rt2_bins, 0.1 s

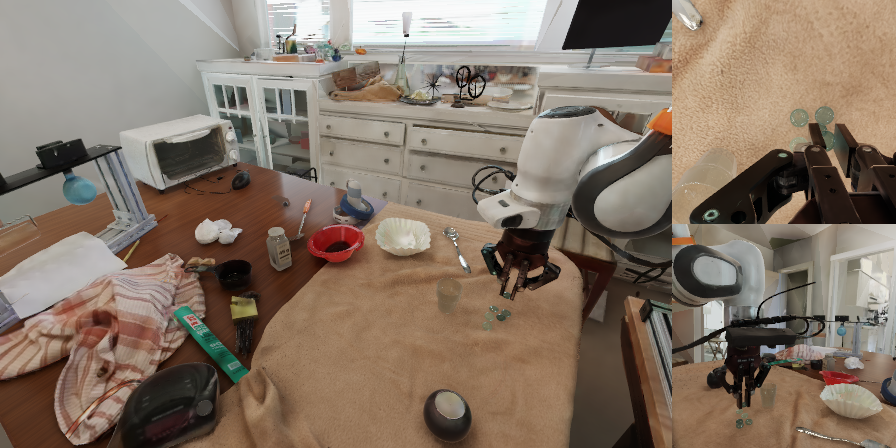R 352 -52 71, 0 -1 -100, -99 16 0, 16. Camera 387 525 529, 45 -72 -52, -86 -52 -3

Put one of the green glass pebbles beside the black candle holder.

0 128 140 128 129 128 124 255
